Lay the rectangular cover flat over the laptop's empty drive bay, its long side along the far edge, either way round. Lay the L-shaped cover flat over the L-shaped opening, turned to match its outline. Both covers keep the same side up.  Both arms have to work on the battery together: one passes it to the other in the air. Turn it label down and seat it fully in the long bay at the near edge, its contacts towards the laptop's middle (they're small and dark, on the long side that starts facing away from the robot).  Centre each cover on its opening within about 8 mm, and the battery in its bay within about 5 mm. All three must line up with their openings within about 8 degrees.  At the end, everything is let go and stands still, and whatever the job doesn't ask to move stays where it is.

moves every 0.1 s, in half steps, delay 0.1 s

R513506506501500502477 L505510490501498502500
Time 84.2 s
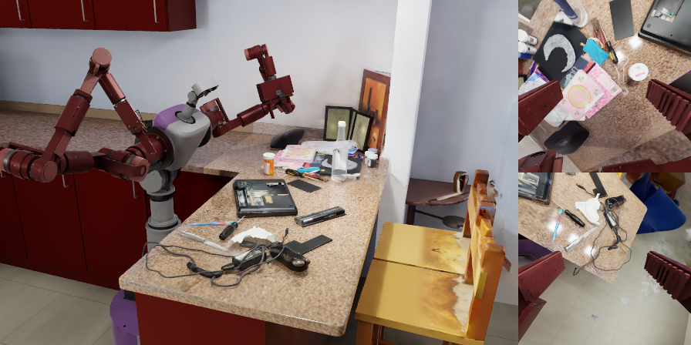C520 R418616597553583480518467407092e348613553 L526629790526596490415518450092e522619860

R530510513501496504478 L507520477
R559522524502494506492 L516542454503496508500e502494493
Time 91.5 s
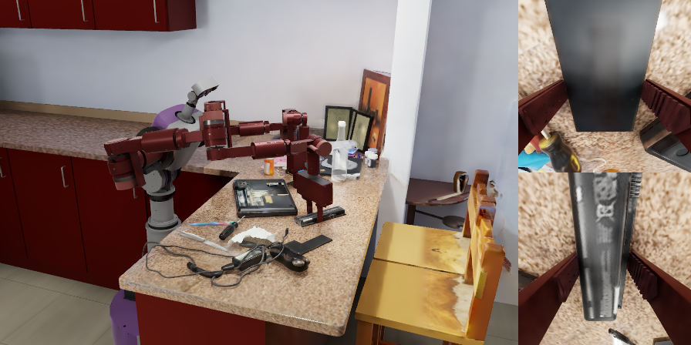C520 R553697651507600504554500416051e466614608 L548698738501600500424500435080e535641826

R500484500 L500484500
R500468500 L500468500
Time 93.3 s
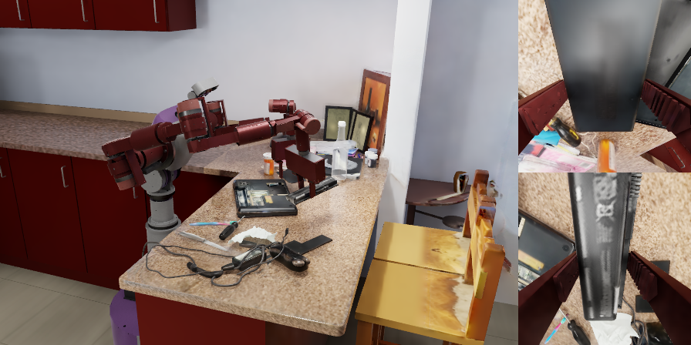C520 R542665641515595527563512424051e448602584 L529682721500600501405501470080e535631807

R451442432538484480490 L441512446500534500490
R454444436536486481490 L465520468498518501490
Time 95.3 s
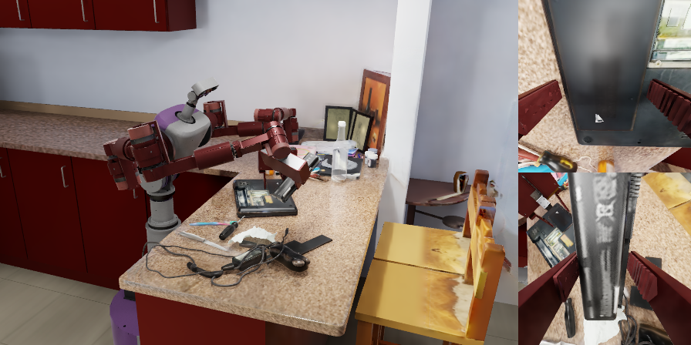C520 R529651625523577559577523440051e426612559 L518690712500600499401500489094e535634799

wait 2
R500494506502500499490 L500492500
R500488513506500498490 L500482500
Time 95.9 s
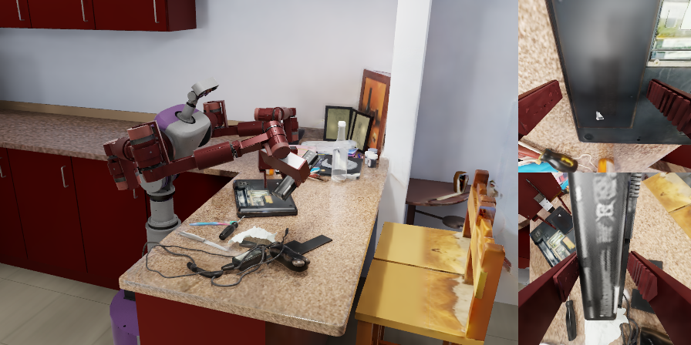C520 R529648629525573564577525442051e425613558 L518686712500600499401500488081e535632799

R498460549528506495490 L510414522484500508492
R498456554530506494490 L515396537471500514500
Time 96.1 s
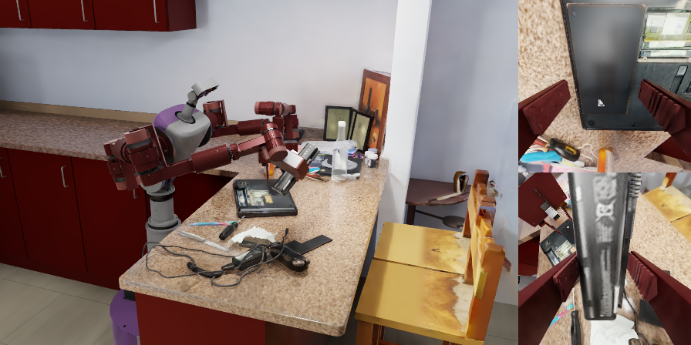C520 R529645633527567569577528443051e424615557 L518680713498600496401498488075e535630802

R498454554531506491490 L521390541466498518500
R497458552532504493490 L521390535465500516500
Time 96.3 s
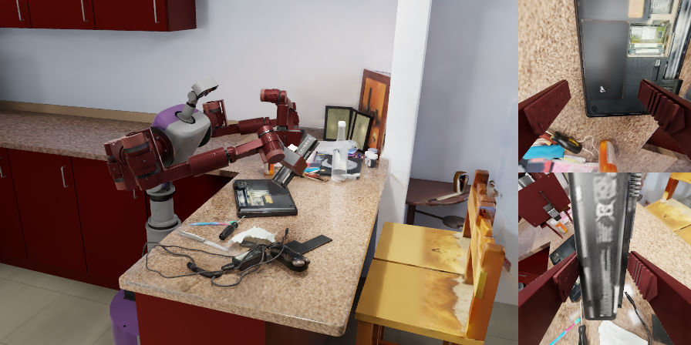C520 R529640639530559575577532444051e422617555 L520669717493599485401491489074e536630811

R497458552532504493490 L525390510460500518500
R498454554532506493490 L530388488453498523500
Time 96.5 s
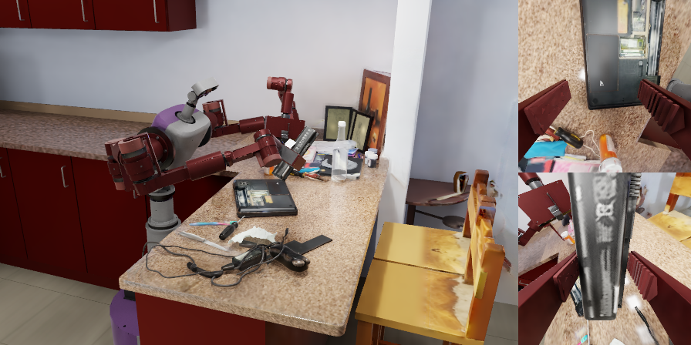C520 R528635645533548581577536447051e421620554 L522656720487595472402483491074e536631819

R498454554532506493490 L534394463449498524500
R500458553532504493490 L532402446449500524500
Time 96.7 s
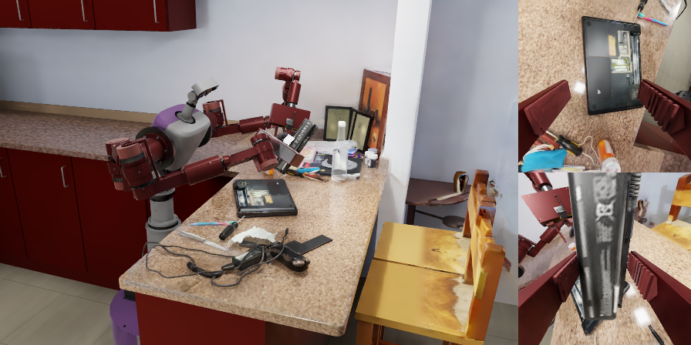C520 R528629652537535586577541451051e419625552 L527641717477584450404472496074e536633824

R498456554532504493490e507554495 L533404436450500526500
R498454554532506493490e510562499 L533408431452498525500
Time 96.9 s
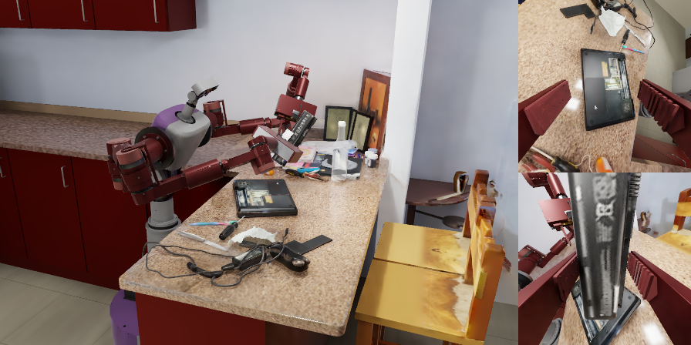C520 R528623658539523589577544455051e420630552 L531631710470570435407463502074e536637824

R498456554532506493490 L534408429451498523500
R497460552530504494490 L533408431451500523500
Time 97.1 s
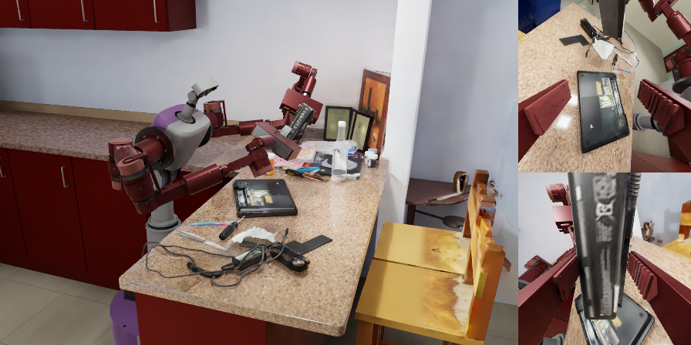C520 R528619664542511590577548458051e421635552 L534621702465554424411456509074e536641822

R496462550528504495490 L529410431450500526500
R496460550530504494490e529576517 L526412429448500527500
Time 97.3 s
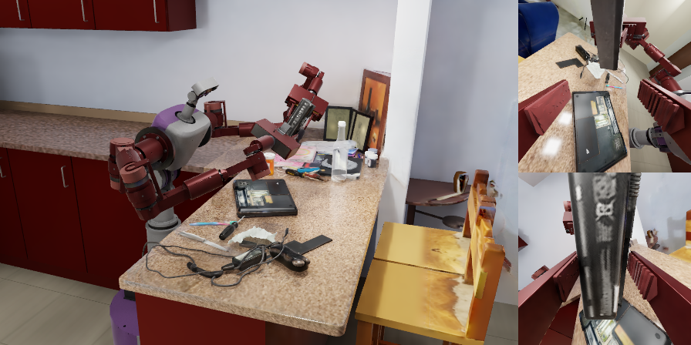C520 R528615667543503590577550461051e422639552 L537613697462540417414452516074e536644819

R497468541523504494490e531578521 L513438440464500519500
R500476532520504495490 L498460452481500511500
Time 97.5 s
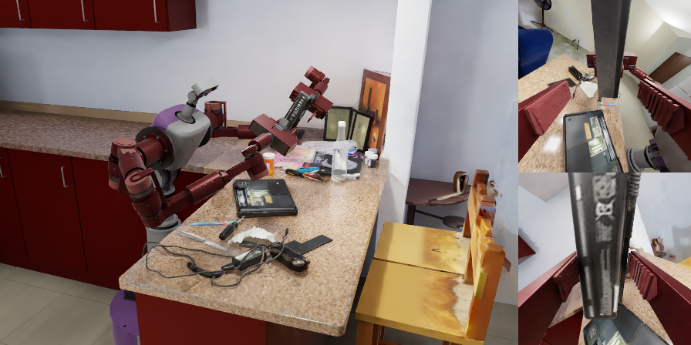C520 R527611673545493589578551465051e425646554 L539605690459522411418448525074e536649814

R501484521512502498490 L489472462487500507500
R500492513506500500490 L487482469489500504500
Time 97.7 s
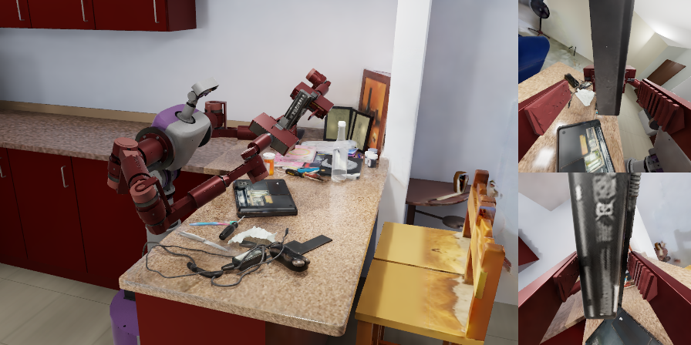C520 R527609676546487588578553467051e427651555 L539601685459515410420447528074e536651811

R498494507e510526509 L490488478492500503500
Re507526508 L494496489497500503500
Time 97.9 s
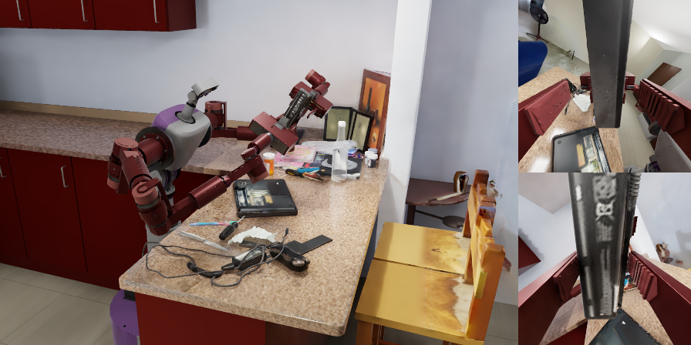C520 R527607677546485588579553468051e428653557 L537599681458511410421447530074e536652809

R503504501 L496498495
hold
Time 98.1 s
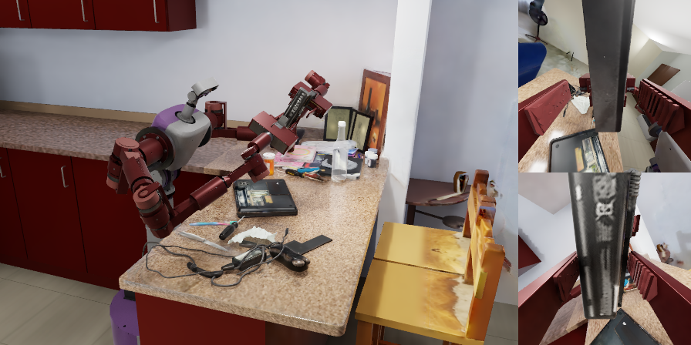C520 R527608677546485588578553468051e428655557 L537598681458510410421447531074e536652808

hold
hold
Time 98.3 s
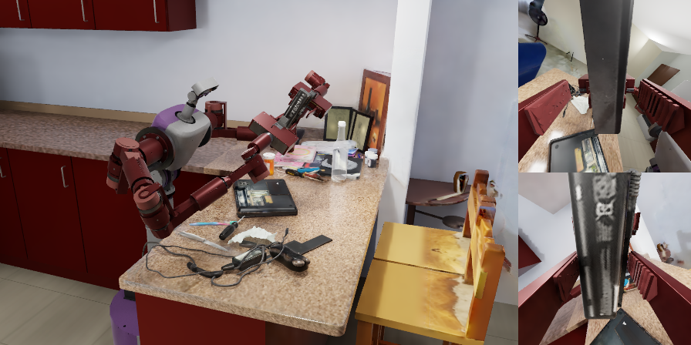C520 R527608677545485588578553468051e428655557 L537598681458510410421447531074e536652808

hold
L496502495
L490504491
L483508481
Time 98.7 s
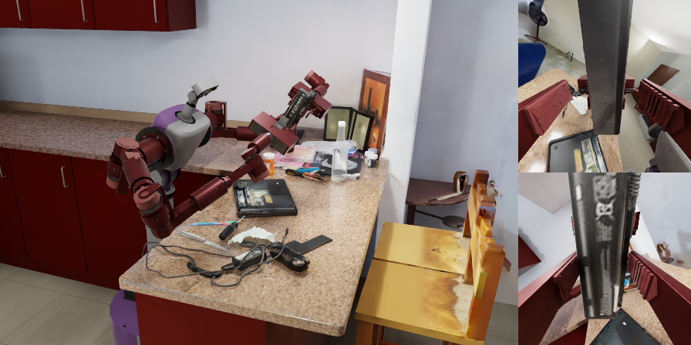C520 R527608677545485588578553468051e428655557 L536598680458509410421447531074e536652808

L478510474501500502500
L481508475
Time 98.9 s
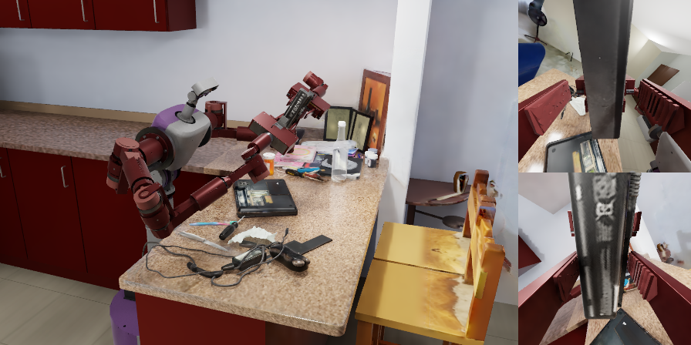C520 R527608677545485588578553468051e428655557 L534599678458509410421447531074e535653807

L486504479
L493502486
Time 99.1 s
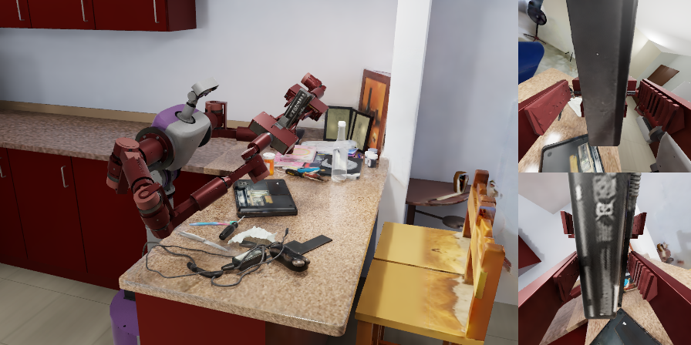C520 R527608677545485588578553468051e428655557 L532600675458509410422446531074e535653806

L495502491
L496500495500500500460
